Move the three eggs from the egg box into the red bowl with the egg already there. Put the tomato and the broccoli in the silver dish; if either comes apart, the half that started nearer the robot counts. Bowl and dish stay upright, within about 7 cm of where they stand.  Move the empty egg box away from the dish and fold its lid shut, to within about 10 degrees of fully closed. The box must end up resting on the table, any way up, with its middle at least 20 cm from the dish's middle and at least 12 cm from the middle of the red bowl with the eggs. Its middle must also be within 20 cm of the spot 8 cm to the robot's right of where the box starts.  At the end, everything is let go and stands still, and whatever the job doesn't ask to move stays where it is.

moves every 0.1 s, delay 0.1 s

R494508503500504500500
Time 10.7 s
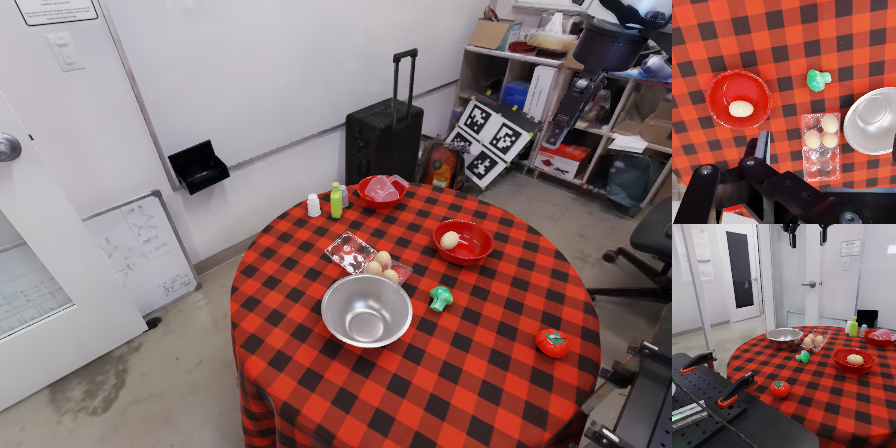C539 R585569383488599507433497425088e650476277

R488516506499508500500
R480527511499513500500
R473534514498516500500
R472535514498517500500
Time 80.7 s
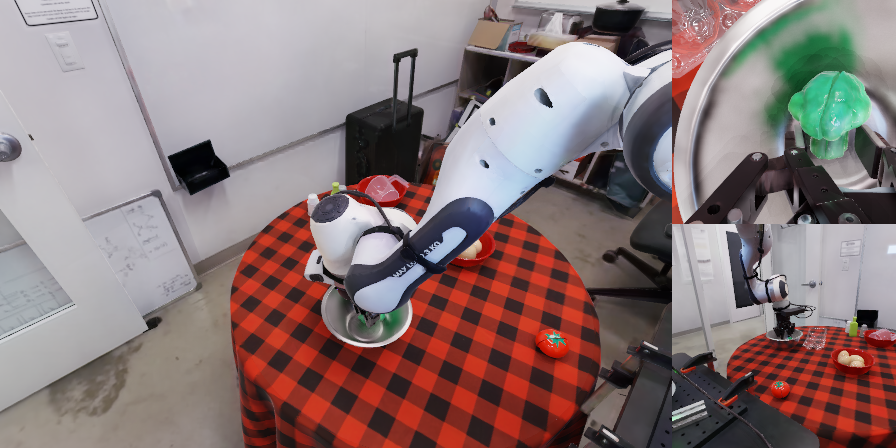C539 R509672376518598510550499413042e577533326

hold
hold
hold
hold
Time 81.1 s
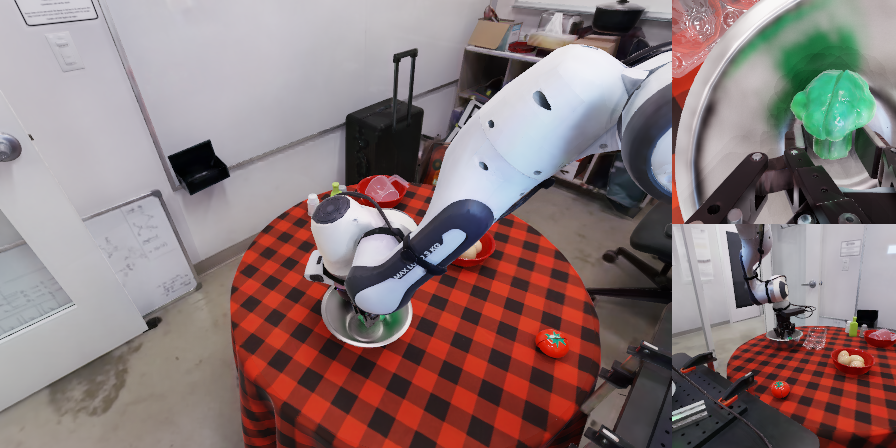C539 R509673376518598510549500413042e577532326

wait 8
R502488500
R502477499
R512457497500502500500
R523439494499504501500
R537440489498506501508
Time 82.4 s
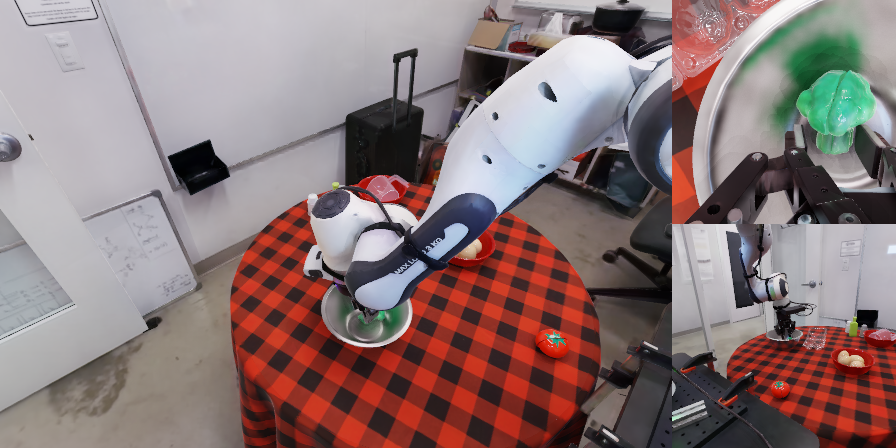C539 R509667378516598512549502413042e580527325

R547447484497508502508
R553459479497509503507
R542473479497507503500
R543482477496507503505
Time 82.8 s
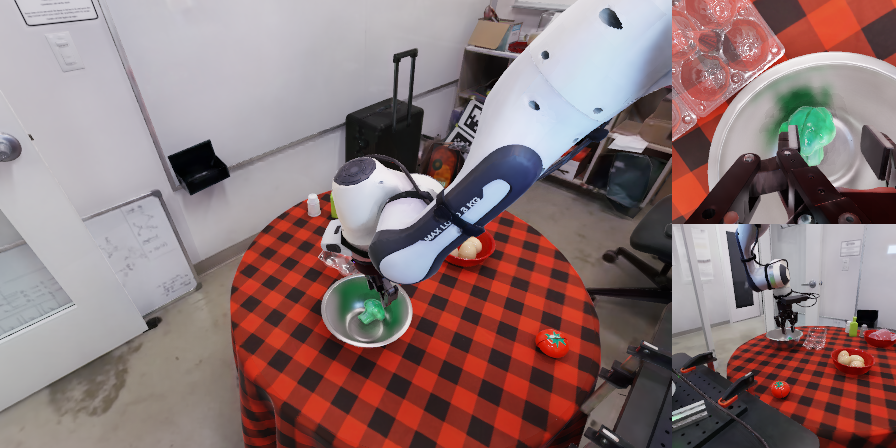C539 R521654377515598511543503410050e587514324

R544486478496507503505
R548488478496508504500
R538488482497506503500
R540488483498506503500
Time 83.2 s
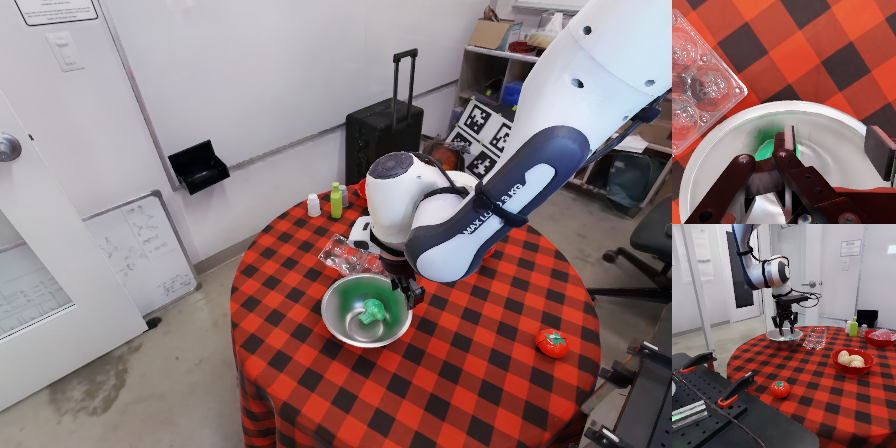C539 R531653374514599508538502408055e592507323

R541489483498506503500
R547490483498507503500
R538490486498506503500
R540490487499506503508
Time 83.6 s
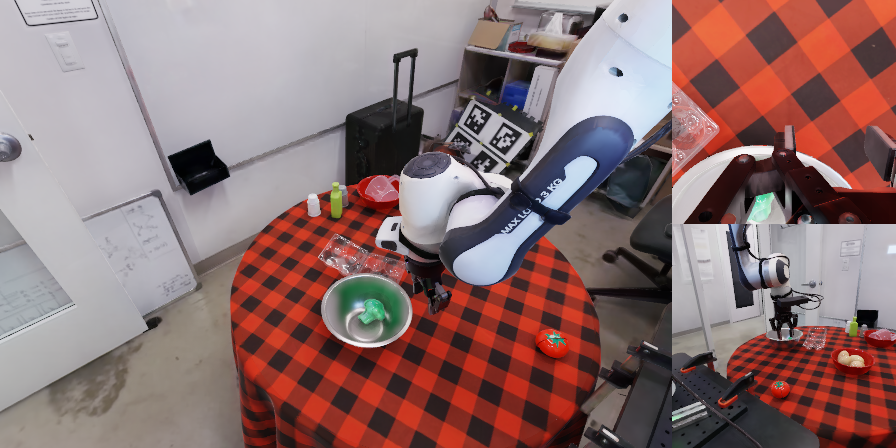C539 R542653370512599506534502406055e597502322

R541490486499506503508
R546491485499507503507
R537490488499506503500
R539490488499506503500
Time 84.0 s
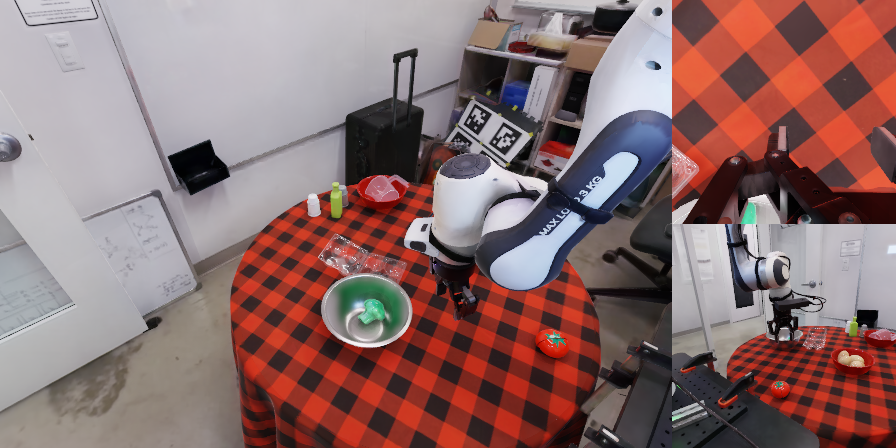C539 R556654367510599505528502404063e603497321

R541489489499506503500
R546490488499506503500
R537490490499505502500
R538490490499504502508
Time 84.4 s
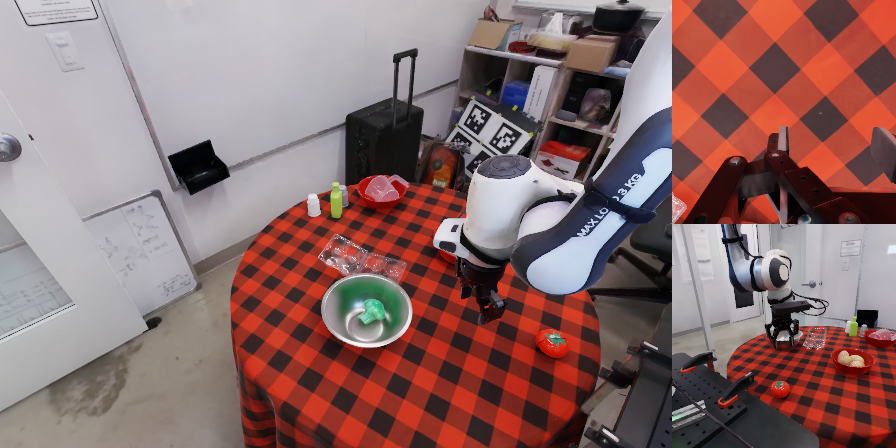C539 R566654365508600503523501403063e607494320

R540490490500504503508
R545491490500504503507
R537491492500503503500
R539491492500503503500
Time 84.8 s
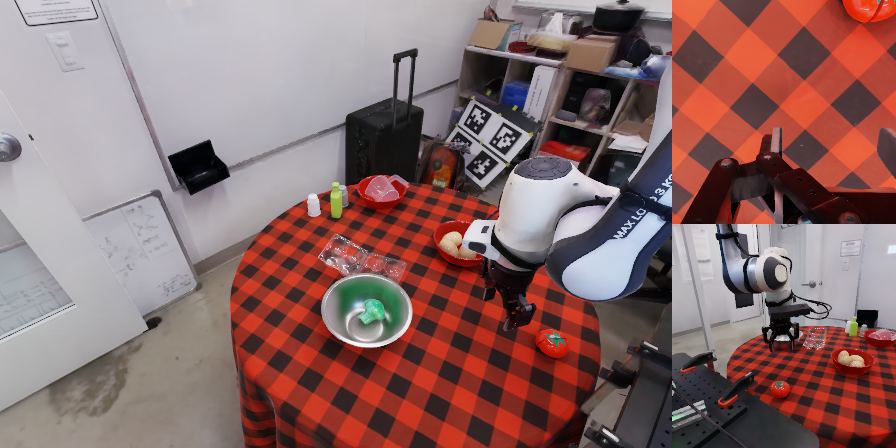C539 R577654362506600502517501401071e612492320

R540492493500504503500
R546493492500505503500
R537493494500503502500
R536496494500503503509
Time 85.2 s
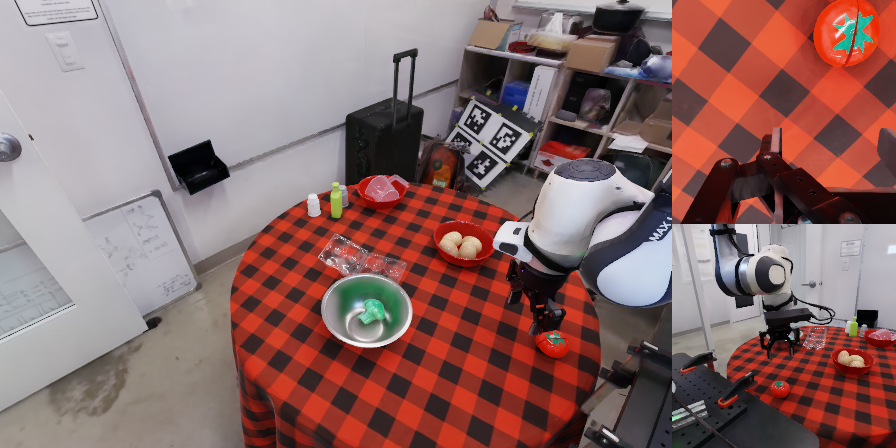C539 R590654359504600501510500401071e617490320

R533498495500503503509
R532500496500503502508
R531501497500503502500
R525501498
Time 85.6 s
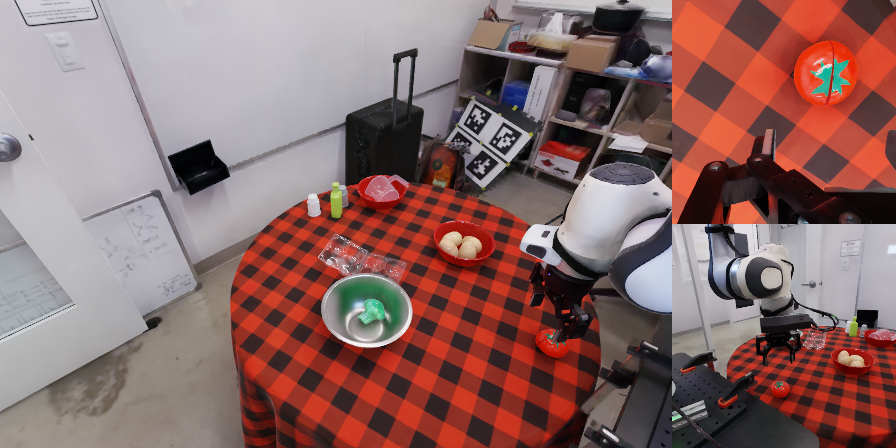C539 R598655357502600500506500400080e620490321

R518500500
R513503501501500501500
R509505503
R508508503
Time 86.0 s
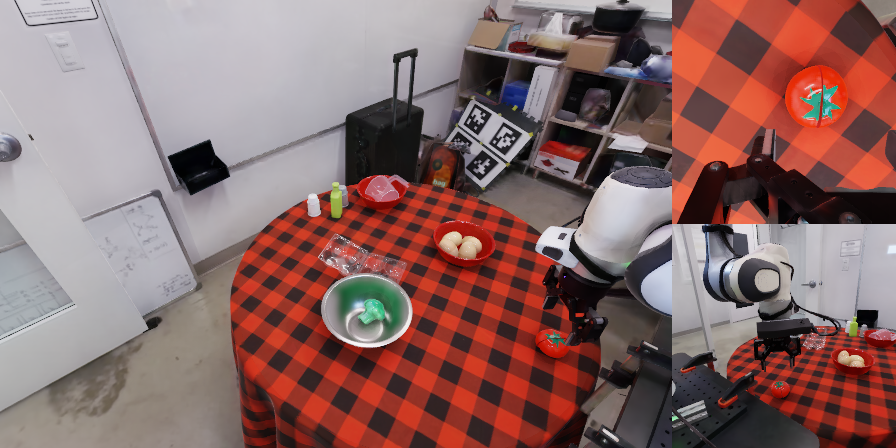C539 R603656355500600500503500400080e622490323

R507509503
R507510503500499500500
R506510504
R506509505
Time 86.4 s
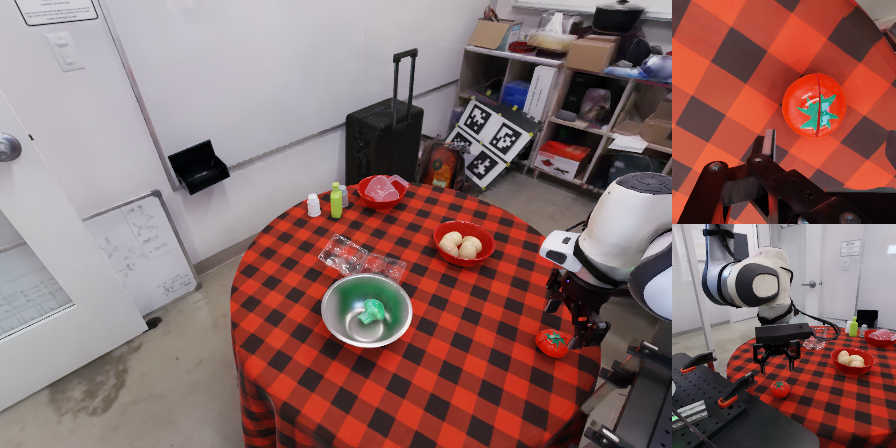C539 R604658355500600500502500400080e621492325

R505506506
R504504507
R503502508
R502501509
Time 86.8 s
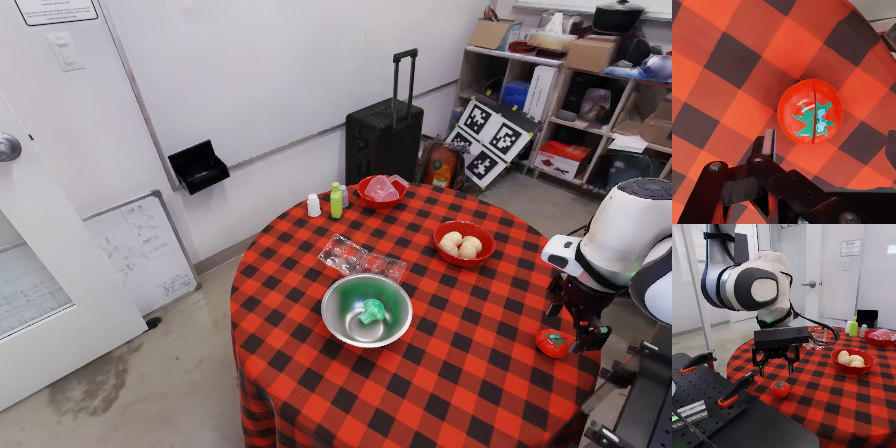C539 R605660354499600499501499400080e621493326

R502500509
R502500509
R502501508
R501501505
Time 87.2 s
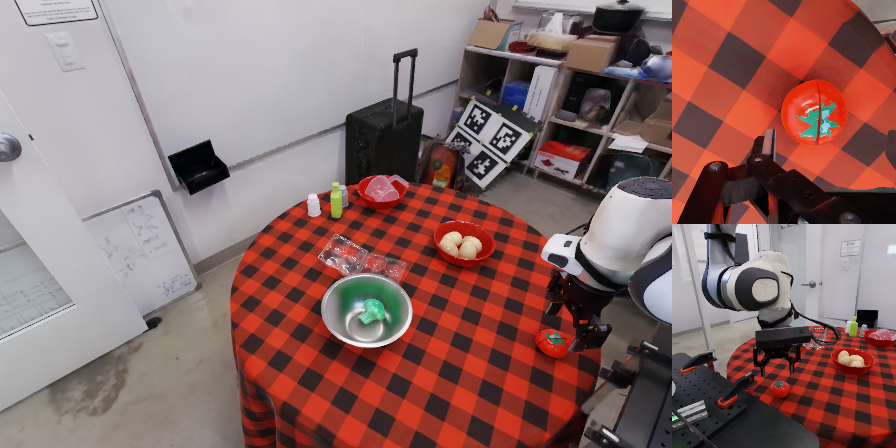C539 R606660355499600500502500400080e621493327

R500501503
hold
hold
hold
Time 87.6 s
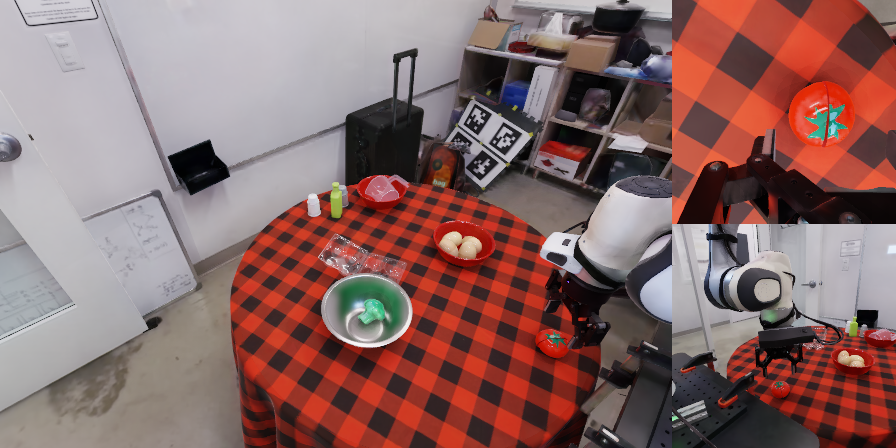C539 R606660356500600501503501400080e620494327

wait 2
R499513501
R498527504
R498536505
R498540505
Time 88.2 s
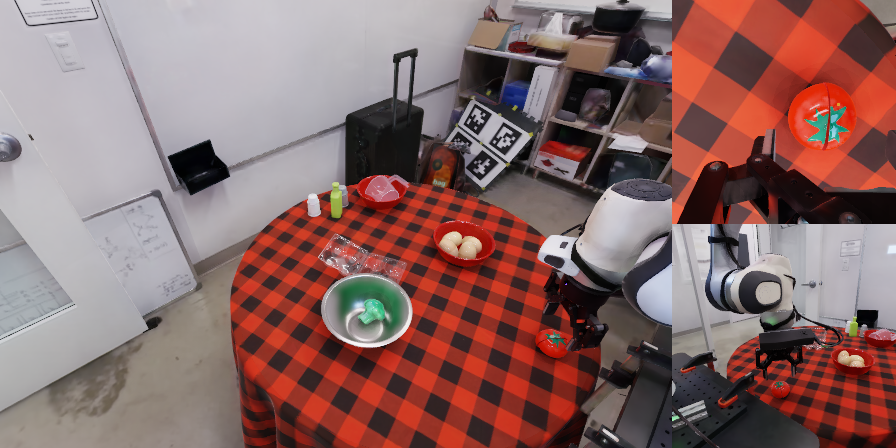C539 R605664356500600500504500400080e618497330

R499534502
R500527500
R499516500
R499508501
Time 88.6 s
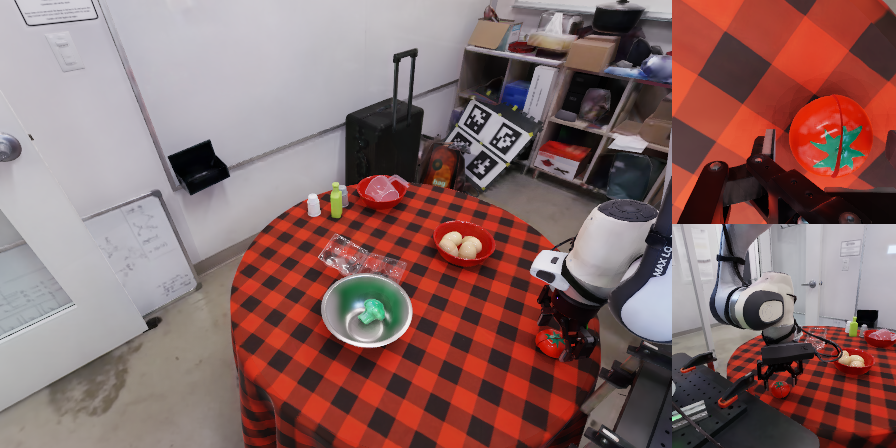C539 R606672356501600499505499400080e614504336

R498502502
R499500503
R499499502
R499499502
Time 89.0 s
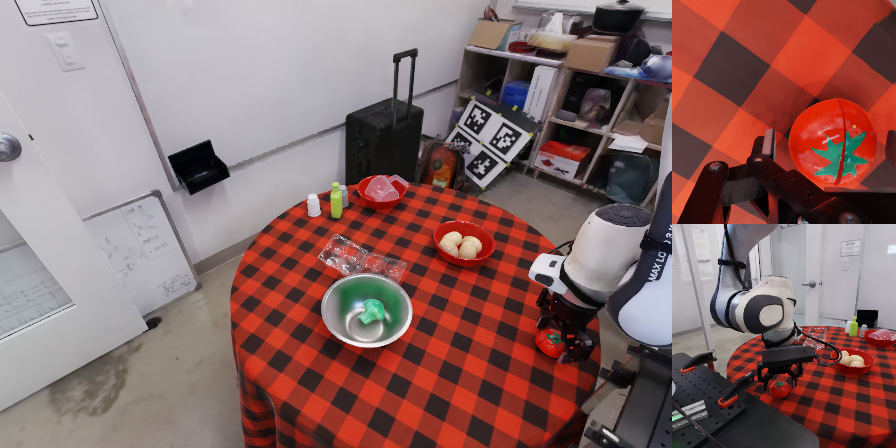C539 R606674356501600499505499400080e613506337

hold
hold
hold
R500500498
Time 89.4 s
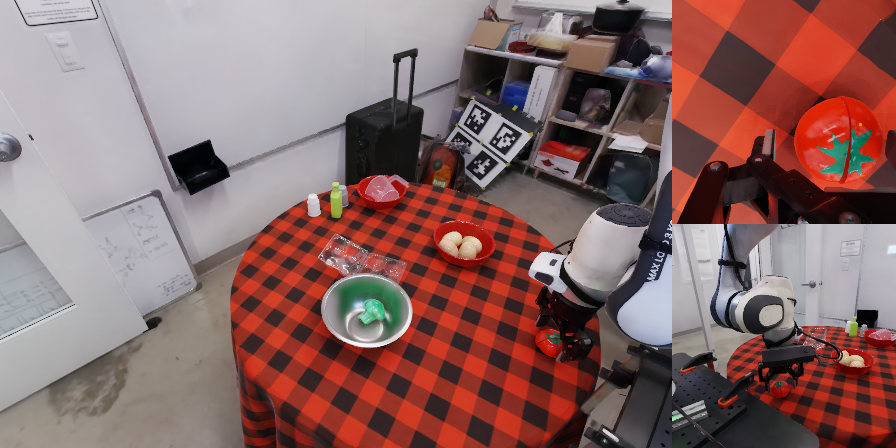C539 R605673357500600500504500400080e612506337

R500500498
R500499498
R500499498
R500499498500500500460
R500499499500500500460
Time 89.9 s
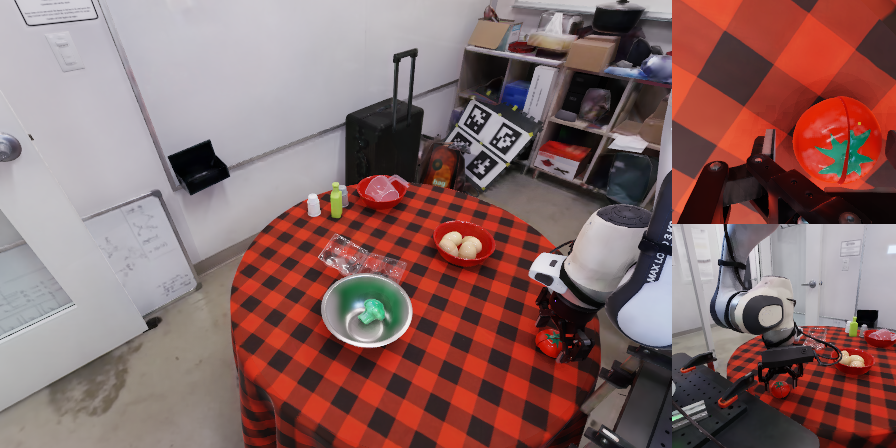C539 R605674357500600500503500400079e612506337

R500499499500500500460
R500499500500500500460
R500499500500500500460
R500500500500500500460
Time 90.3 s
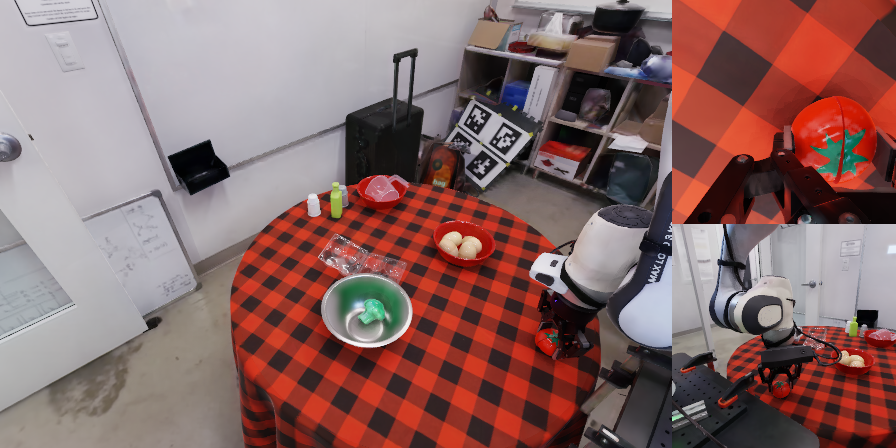C539 R605673357500600500503500400056e612506337

R500500500500500500460
R500500500500500500460
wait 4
R501494498
R502488496
R502476496
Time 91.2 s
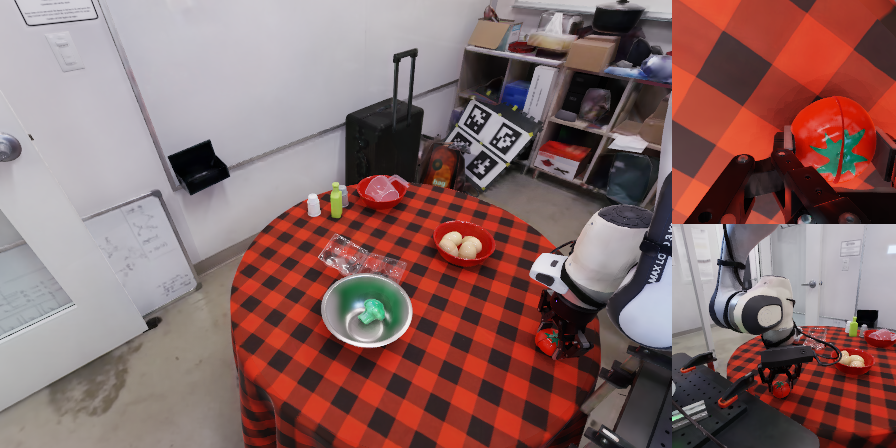C539 R605673356500600500503500400056e613505336

R502464497
R501447499
R501435501
R501445500
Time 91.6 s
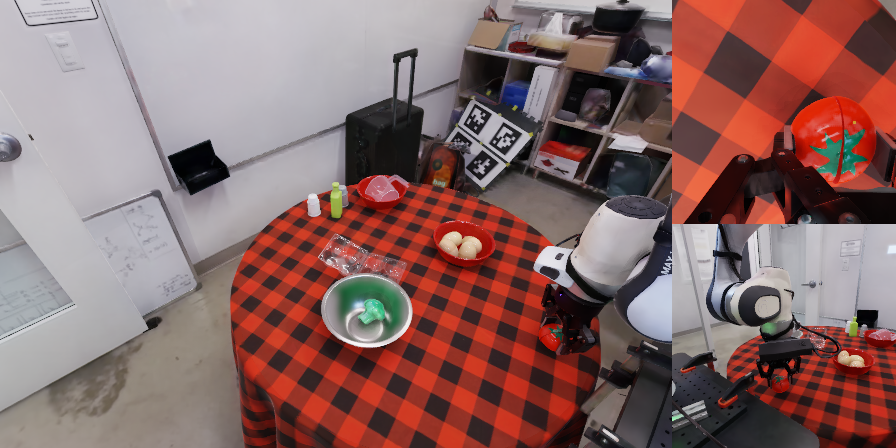C539 R605665356500600501502501400056e616498331

R503459499
R505476496
R504488495
R503494496498497500490
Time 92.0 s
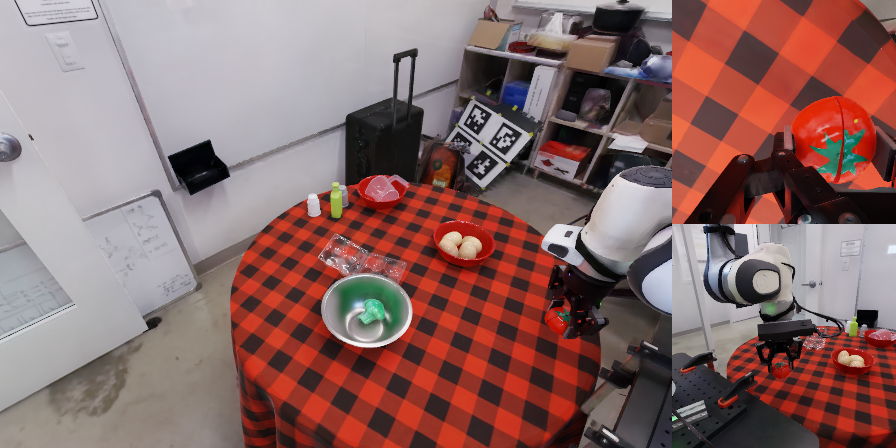C539 R605656357499600502501502400056e623490323

R502496498498497500490
R502496500
R502496502
R500497502
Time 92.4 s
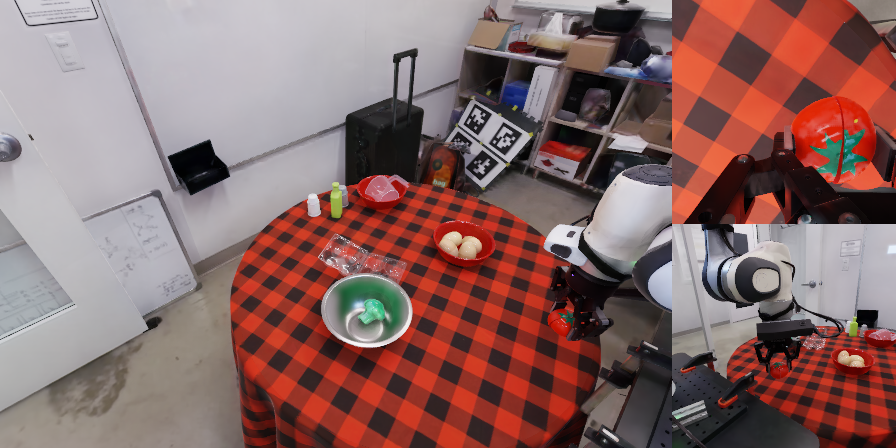C539 R606655356499600500502500400056e625489322

R499498501
hold
hold
hold
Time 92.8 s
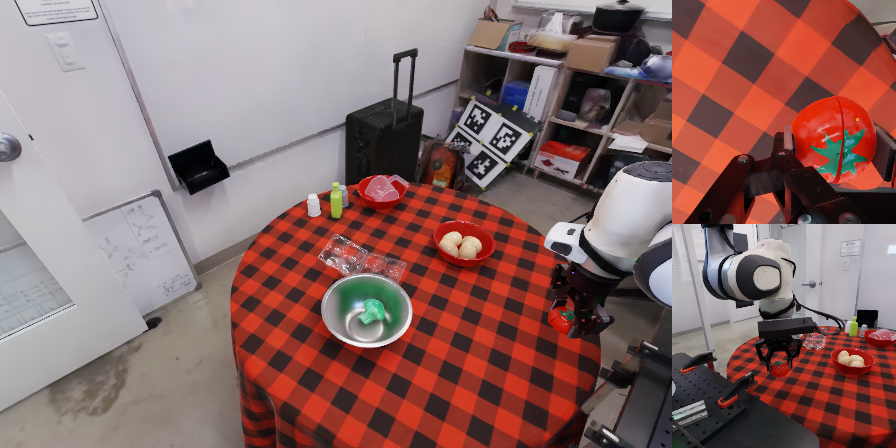C539 R605654356499600500504500400056e625488321

hold
R490497501
R480493503
R466491506
R457491509501500499490
R451492511
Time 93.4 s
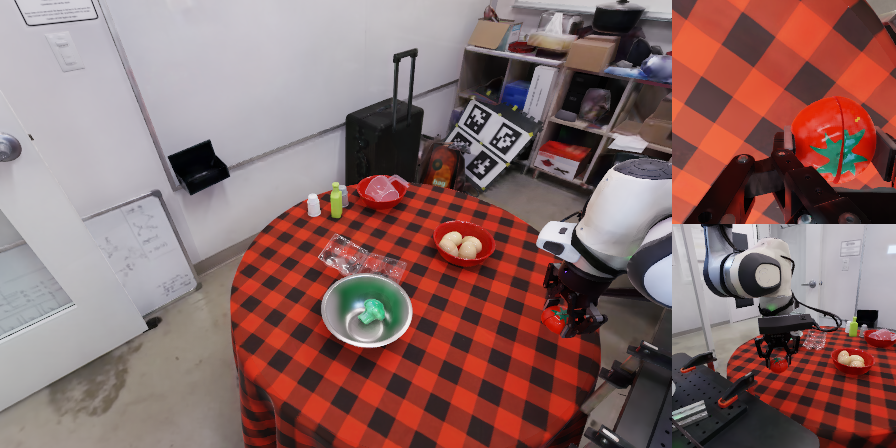C539 R600653356499600500507500400056e625488320

R459495509
R457498508500502500490
R455499508499501500490
R451500509
